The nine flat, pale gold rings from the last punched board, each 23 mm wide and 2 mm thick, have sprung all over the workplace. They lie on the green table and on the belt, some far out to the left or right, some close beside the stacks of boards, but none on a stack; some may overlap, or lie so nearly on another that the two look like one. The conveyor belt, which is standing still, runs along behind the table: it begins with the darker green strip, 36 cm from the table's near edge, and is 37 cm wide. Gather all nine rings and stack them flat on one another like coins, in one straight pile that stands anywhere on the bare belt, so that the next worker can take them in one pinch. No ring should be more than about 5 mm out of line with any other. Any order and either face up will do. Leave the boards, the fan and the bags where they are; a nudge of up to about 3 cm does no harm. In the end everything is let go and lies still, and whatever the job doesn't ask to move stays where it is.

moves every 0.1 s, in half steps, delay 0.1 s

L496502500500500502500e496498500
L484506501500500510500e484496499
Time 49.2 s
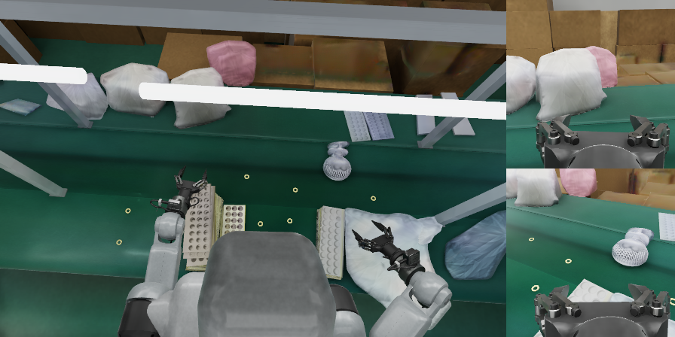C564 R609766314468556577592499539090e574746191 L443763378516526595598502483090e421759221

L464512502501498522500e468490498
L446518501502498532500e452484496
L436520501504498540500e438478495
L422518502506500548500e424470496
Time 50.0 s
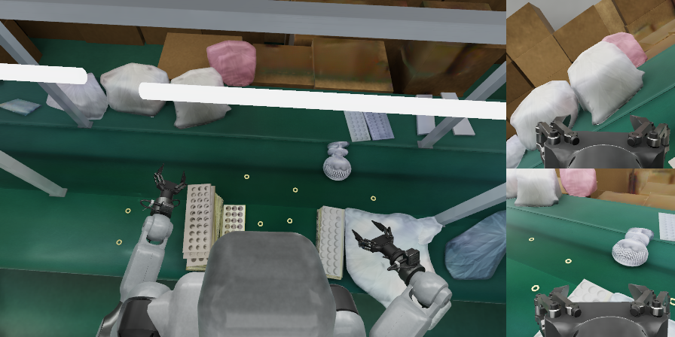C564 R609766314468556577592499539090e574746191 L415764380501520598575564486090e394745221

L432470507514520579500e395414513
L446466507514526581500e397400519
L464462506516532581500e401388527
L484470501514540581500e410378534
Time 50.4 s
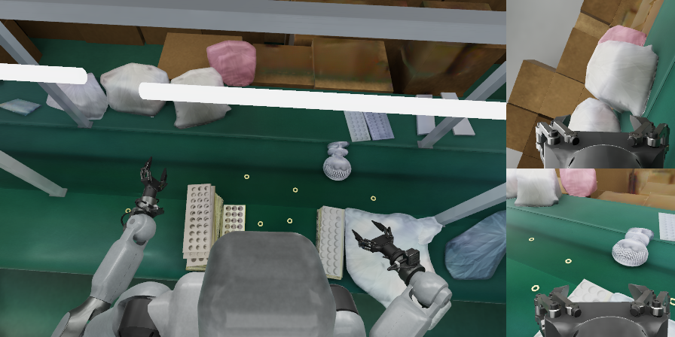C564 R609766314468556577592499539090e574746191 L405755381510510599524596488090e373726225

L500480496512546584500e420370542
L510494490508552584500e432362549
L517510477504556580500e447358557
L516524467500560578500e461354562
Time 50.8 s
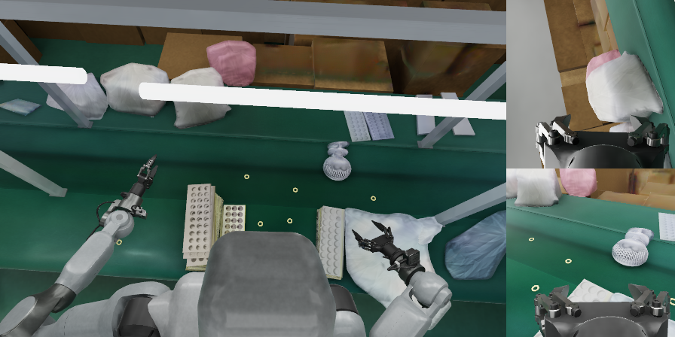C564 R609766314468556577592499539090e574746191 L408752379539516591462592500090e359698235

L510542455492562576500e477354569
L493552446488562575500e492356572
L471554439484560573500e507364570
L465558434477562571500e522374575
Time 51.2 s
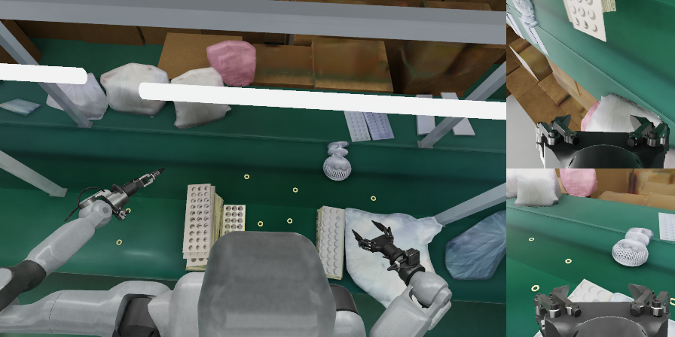C564 R609766314468556577592499539090e574746191 L409762367558550564424561521090e357669249

L439546435475556567500e534378574
L419536438475550563500e544388572
L407524440473546561500e549400568
L401510449473540559500e555410563
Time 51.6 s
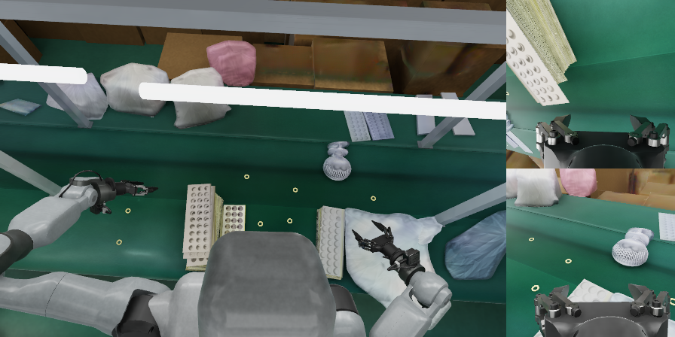C564 R609766314468556577592499539090e574746191 L394770353545584531416528546090e364647264

L400494459475534553500e557422559
L404484465474528547500e557434551
L411476474478522543500e554446545
L425472484484520537500e548456538
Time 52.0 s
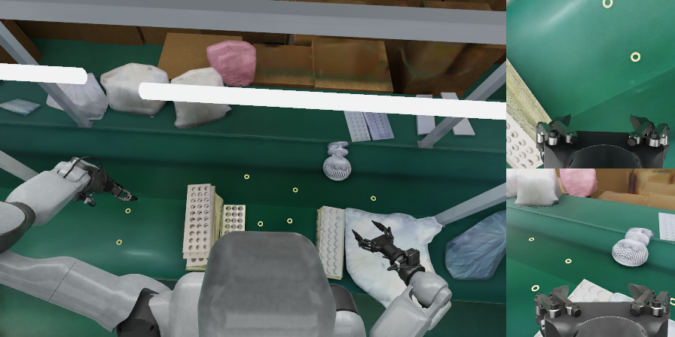C564 R609766314468556577592499539090e574746191 L375767346517598508421509561090e375633275

L439474487485516531500e539468528
L454478492489510523500e529478521
L474486497495504512500e517488513
L488494499e506494506
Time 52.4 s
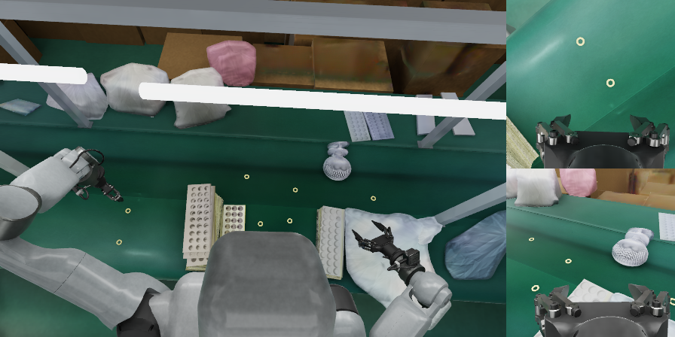C564 R609766314468556577592499539090e574746191 L366762345501600500425501567090e381627279

L494500496
L496500498
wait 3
L487534485e486520503
L465622446498504500500e454568506
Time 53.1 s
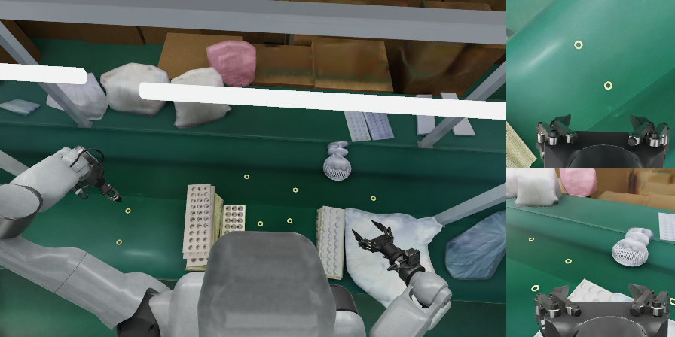C564 R609766314468556577592499539090e574746191 L365764344500600500426500567090e378632279

L448714384e422624498
L448752328e411650476
L461718316498496496500e426636456
L479638363498494498500e454590460
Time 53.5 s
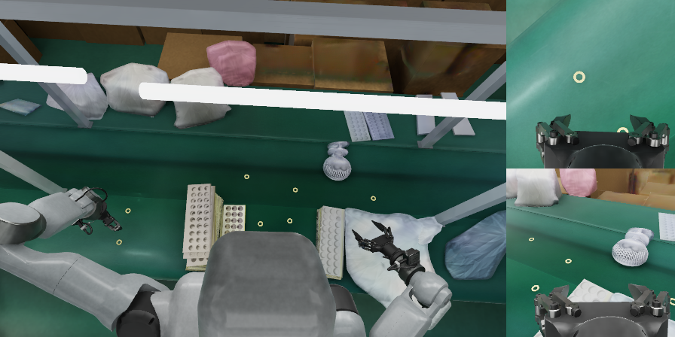C564 R609766314468556577592499539090e574746191 L354808315500600499426501568090e367650277

L491554440e483536481
L500510496
L503498512
L500500506
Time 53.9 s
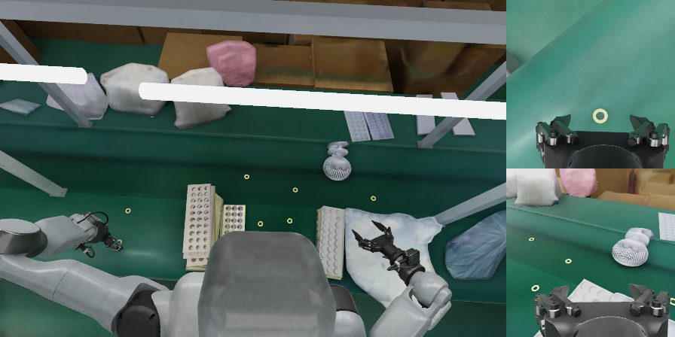C564 R609766314468556577592499539090e574746191 L353815308500600498425501566090e363659273

L500500504
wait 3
L502504502502500500460
L502510502502500500460
L504512498500500498460
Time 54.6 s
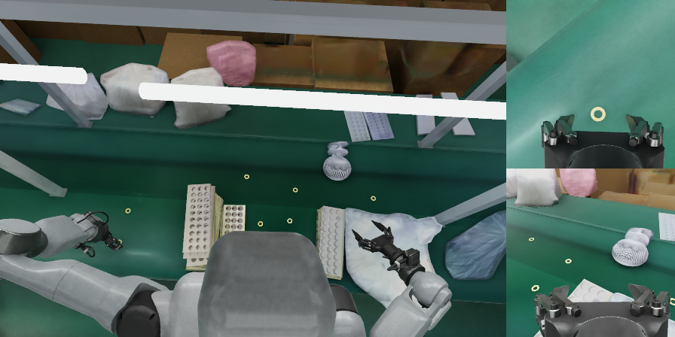C564 R609766314468556577592499539090e574746191 L353816309500600500425500567060e363659273

L502512498498500500472
L500512498500500500484
L500514498500500500493
L498510498
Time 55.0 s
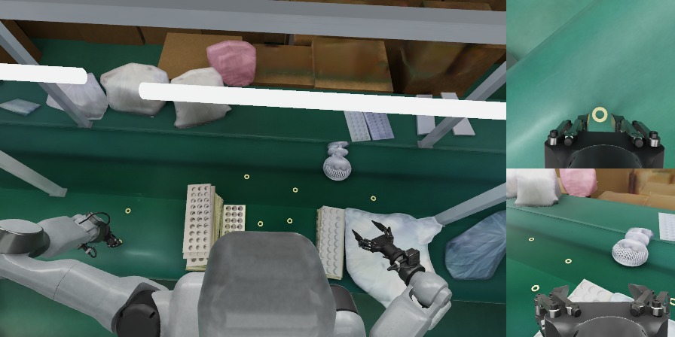C564 R609766314468556577592499539090e574746191 L353818308500600499426501567033e363661274

hold
hold
hold
hold
L500500498500500500483
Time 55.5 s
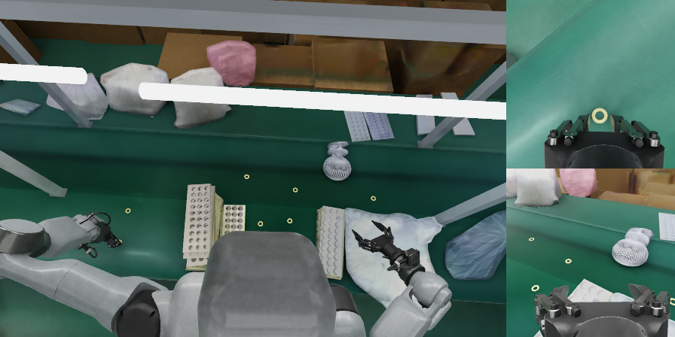C564 R609766314468556577592499539090e574746191 L353818308500600499426501567032e363662274

L500500498500500500483
L500500498500500500488
L500500498500500500494
L500500498500500500494
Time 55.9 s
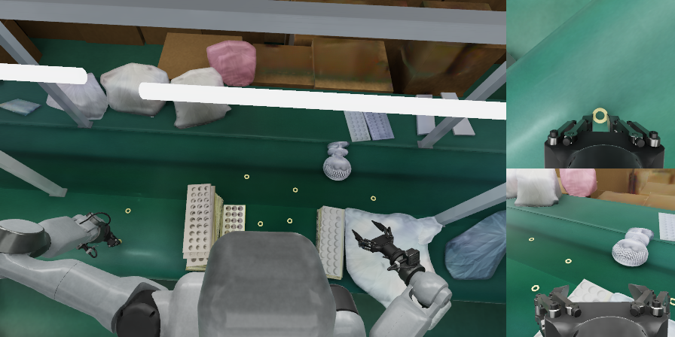C564 R609766314468556577592499539090e574746191 L353818308500600499426500567022e363661274

L500500498500500500494
L500490498500500500504
L500478500
L518458531500514500500
L531442565498530500500
L525458553500522500500
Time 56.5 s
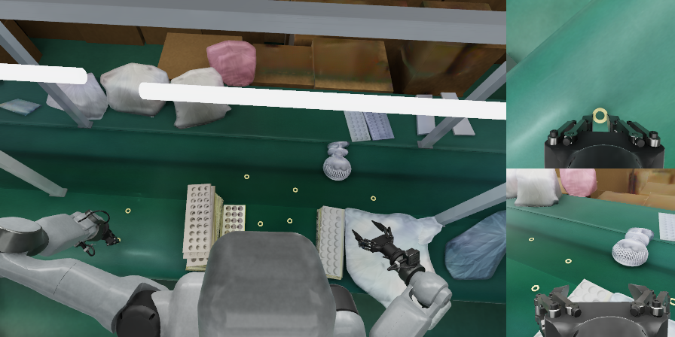C564 R609766314468556577592499539090e574746191 L355811314500600499433501574022e364657275

L509486520502506500500
L504502492
hold
hold
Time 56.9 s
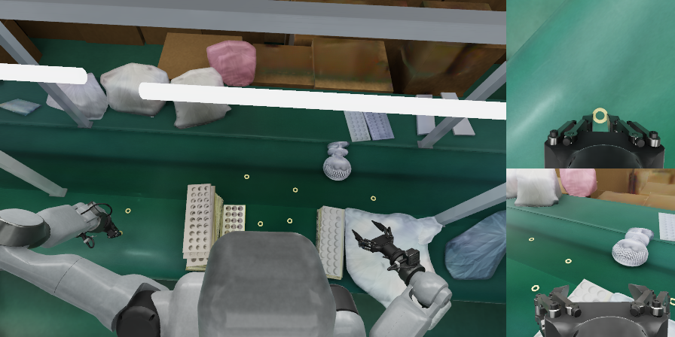C564 R609766314468556577592499539090e574746191 L356809316500600500434500576022e366654278

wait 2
L505496512500504500500e502500506
L518484543500512500500e511494519
L538468586502526500500e524488539
L560452629504538502500e535484554
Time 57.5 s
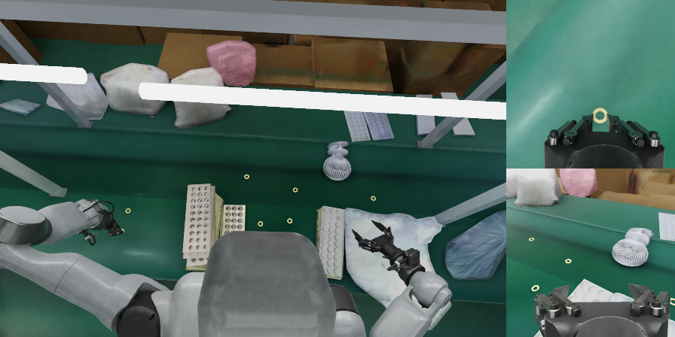C564 R609766314468556577592499539090e574746191 L361806323500600499442501581022e369653282

L591442650504546500500e545484566
L624436660504554500500e556486575
L652436657502558502500e566490581
L679440643502560500500e572498583
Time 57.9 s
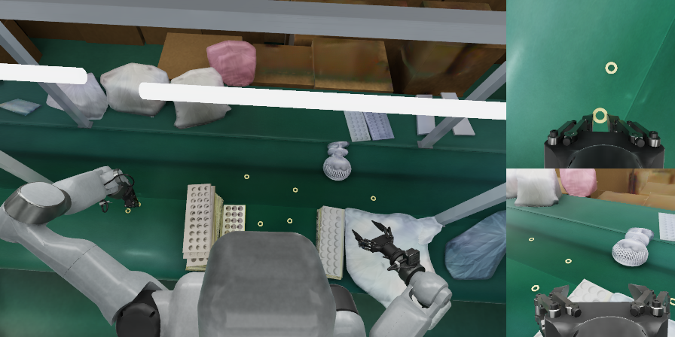C564 R609766314468556577592499539090e574746191 L383794353499600500476500597022e379651296

L698444626500560500500e578504580
L707448600500556500500e580512574
L708454578500552498500e577516566
L689462553500544498500e571518555
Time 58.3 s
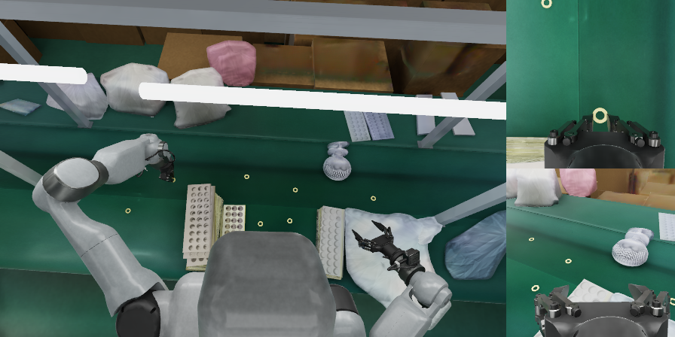C564 R609766314468556577592499539090e574746191 L424783374499600499518501598022e394652310

L662468534500536498500e562518543
L621476518500526498500e548516532
L573486510500514498500e529510519
L528494505e512506507
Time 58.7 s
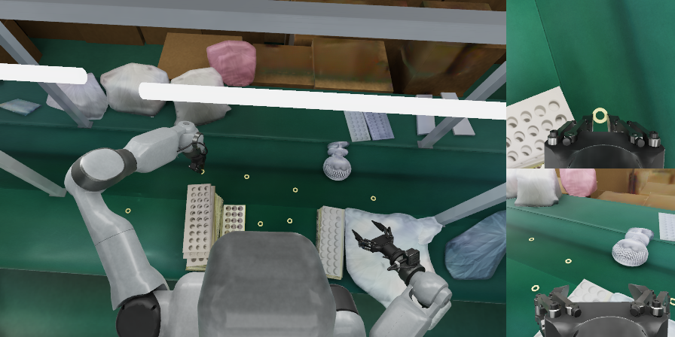C564 R609766314468556577592499539090e574746191 L449778379500600499537501593022e404654317

L506498504
hold
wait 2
L520516503500500502500e515514511
L574562500502502504500e550550534
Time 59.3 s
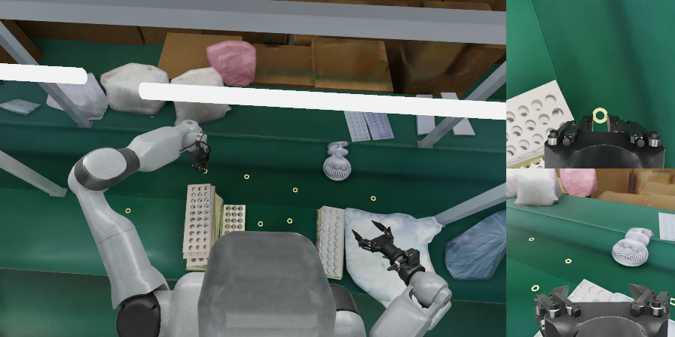C564 R609766314468556577592499539090e574746191 L450779379499600500536501593022e409659320

L645616483e591596554
L702652450e617634554
L718654421e626648536
L698628408496500496500e611634515
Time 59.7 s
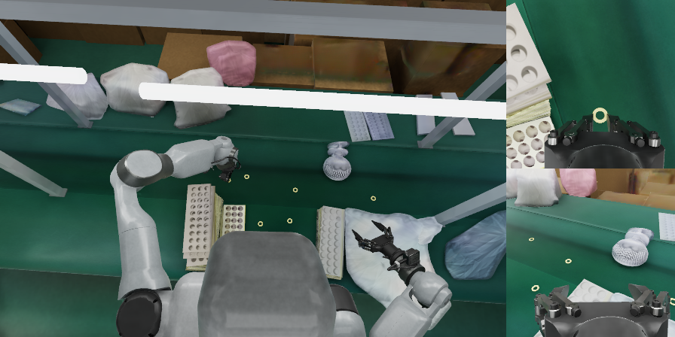C564 R609766314468556577592499539090e574746191 L486806372497600501538500593022e425676327

L633580429496498494500e572590500
L553532473e528538499
L506504504
L498498508
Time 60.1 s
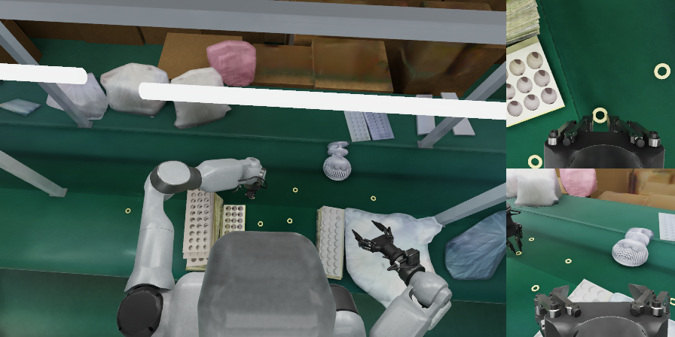C564 R609766314468556577592499539090e574746191 L502816362499600499537501593022e436690328

hold
hold
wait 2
L500506500
L500512500
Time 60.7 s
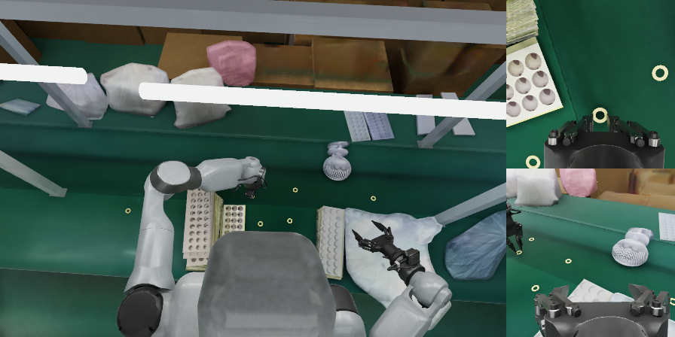C564 R609766314468556577592499539090e574746191 L502816363499600499537501593022e436691328

L500516496
L500516496
L500510496e512496501
L500506498e510492502
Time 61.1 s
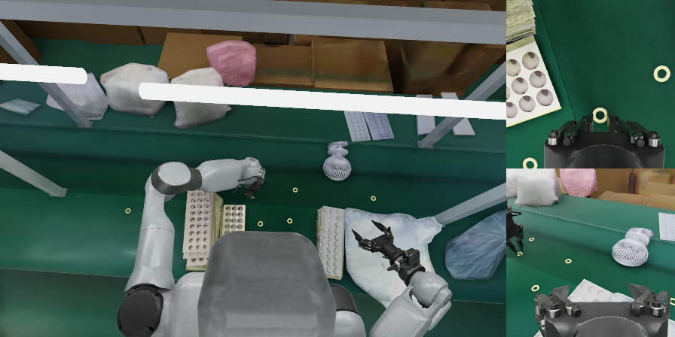C564 R609766314468556577592499539090e574746191 L502818363500600499536501593022e437691328

hold
hold
hold
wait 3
L500500500500500500514
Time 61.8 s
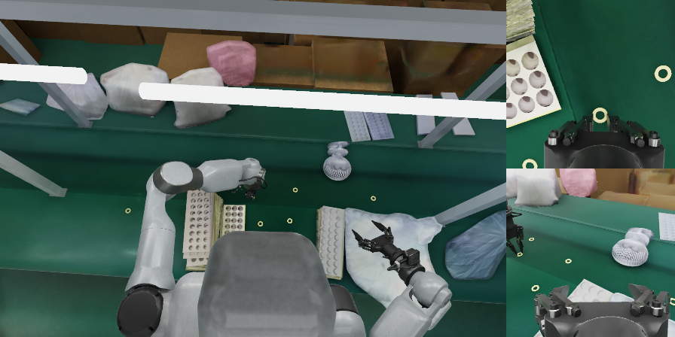C564 R609766314468556577592499539090e574746191 L502819363500600499537501593022e438691328

L500500500500500500508
L500500500500500500505
hold
hold
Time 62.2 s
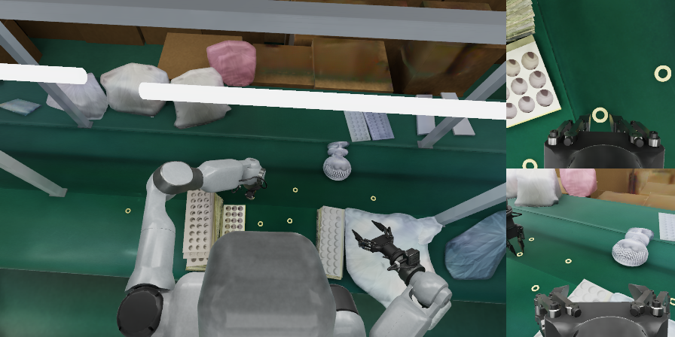C564 R609766314468556577592499539090e574746191 L502819363500600499537501593030e438691328

hold
L500498500500500500508
L500494500500500500508
L500484498500500500506
L500474498
L504456532500486498500
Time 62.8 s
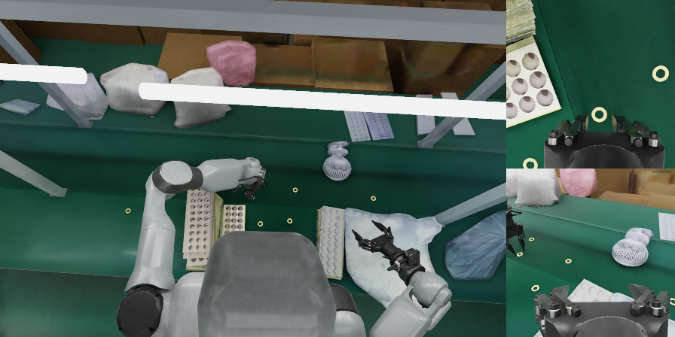C564 R609766314468556577592499539090e574746191 L502816363499600500537501593038e438689328

L509440568500472494500
L505458560502478496500
L501484526500492498500
L504500496
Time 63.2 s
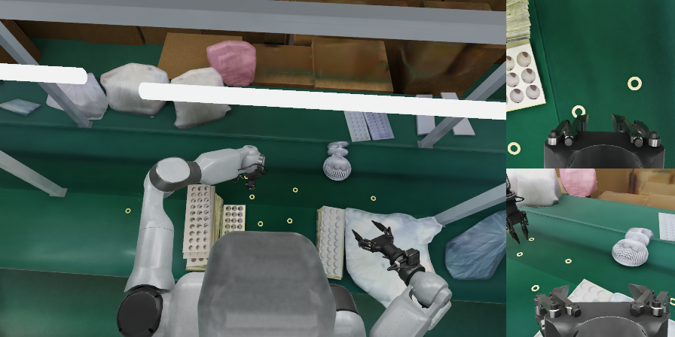C564 R609766314468556577592499539090e574746191 L503809372502600499525500597038e437686329

hold
hold
hold
L498504508500498500500e504504500
L491512530500490498500e510518498
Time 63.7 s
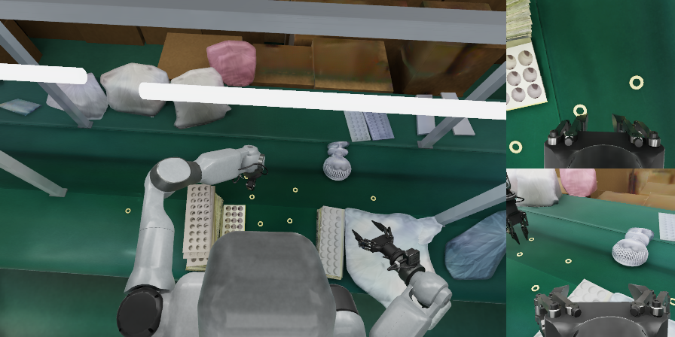C564 R609766314468556577592499539090e574746191 L503809372502600499524501597038e438688328

L483522559500480498500e516532495
L470530576500474496500e522544493
L466530578500474496500e522544493
L461524568500478498500e520538493
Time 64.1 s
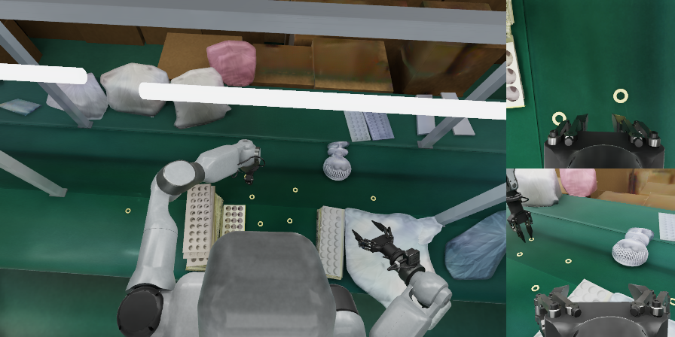C564 R609766314468556577592499539090e574746191 L498814384504600498510501600038e441693328

L474514545502484498500e512524495
L487506521502492498500e502510498
L496502504
hold
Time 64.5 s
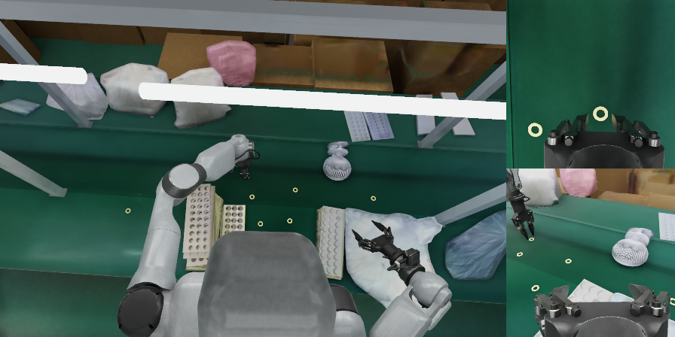C564 R609766314468556577592499539090e574746191 L496816389506600499503501600038e443698327

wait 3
L500506500500500500495
L500512500500500500495
L500516500
L500514502
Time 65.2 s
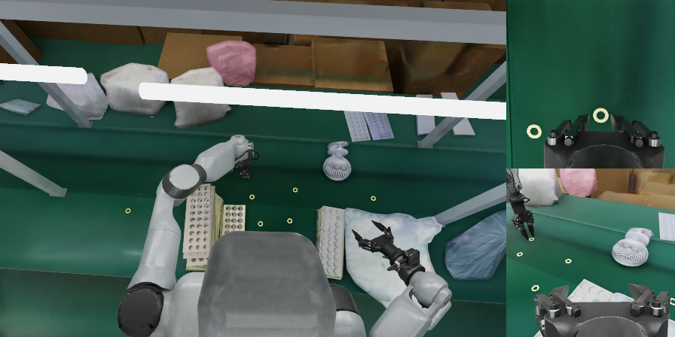C564 R609766314468556577592499539090e574746191 L495818389506600499503501600033e443699327

L500508502
hold
hold
hold
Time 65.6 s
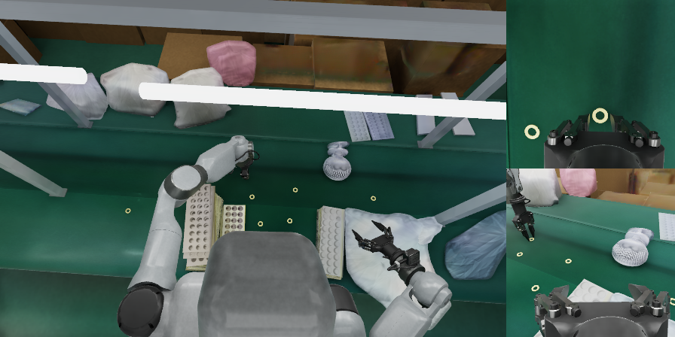C564 R609766314468556577592499539090e574746191 L496819390506600499503501600033e444699326

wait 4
L498502498500500500483
L498502498500500500483
L498502498498500502488
L500500498498500502494
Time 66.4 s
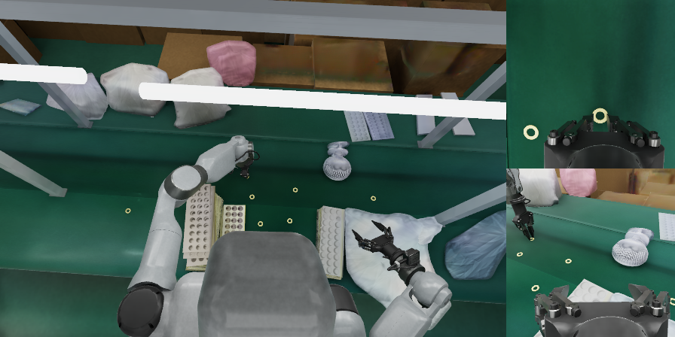C564 R609766314468556577592499539090e574746191 L495819390506600499503501600022e444700326

L500502500500500500494
L500502500500500500494
L500490500500500500504
L500478500
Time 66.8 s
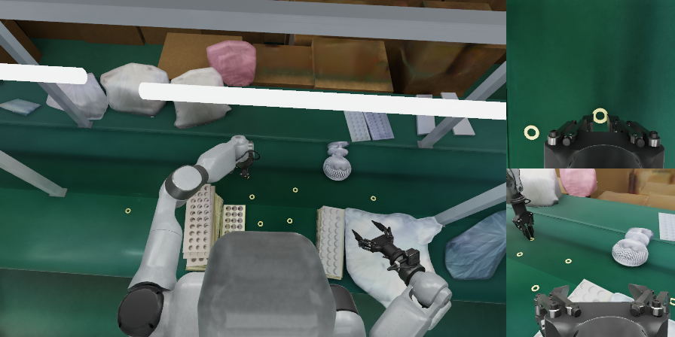C564 R609766314468556577592499539090e574746191 L495819389505600499503501600022e442698327

L496454466500516500500
L495436434500530498500
L499456446500522500500
L509486474500510500500
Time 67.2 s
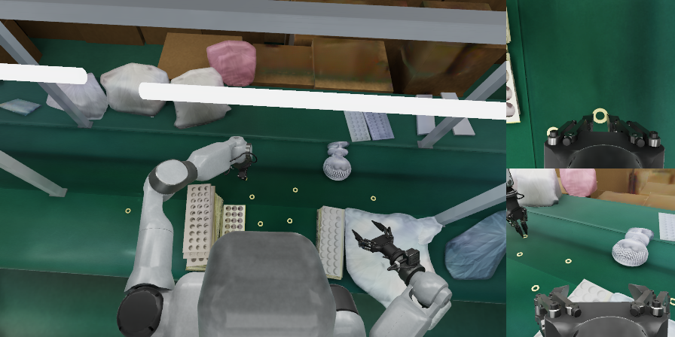C564 R609766314468556577592499539090e574746191 L494810382506600499515500599022e435691328

L506498494
L500498502
L500496504
L500496504
L500498504
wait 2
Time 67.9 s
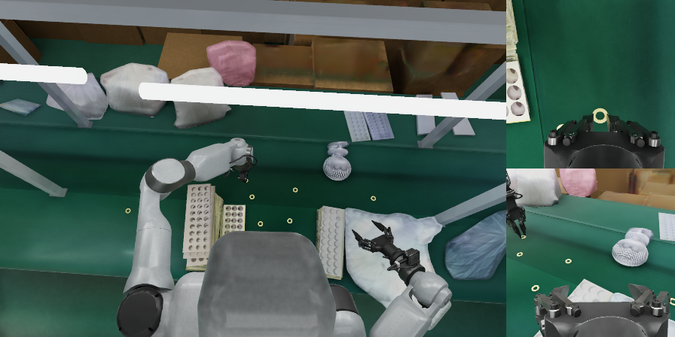C564 R609766314468556577592499539090e574746191 L494810381505600499516500599022e434689328

hold
hold
L509508478498506500500e498502500
L531524428498524500500e494506498
L548534386498538500500e490510498
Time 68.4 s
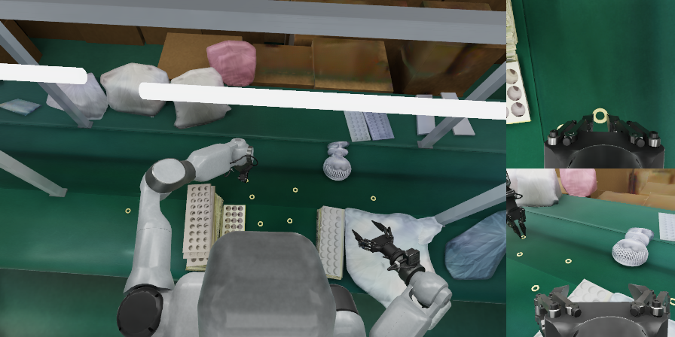C564 R609766314468556577592499539090e574746191 L496811377505600499523500597022e433689328

L547530388498534498500e492510498
L525512441498516498500e494504498
L503502484
hold
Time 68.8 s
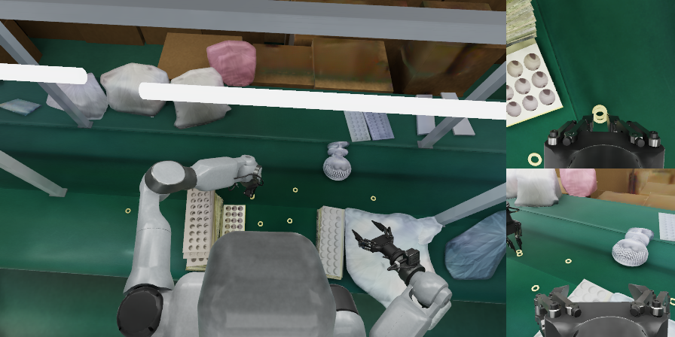C564 R609766314468556577592499539090e574746191 L502815363505600497537501593022e433690328

hold
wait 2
L502506498
L502512498
L502516500
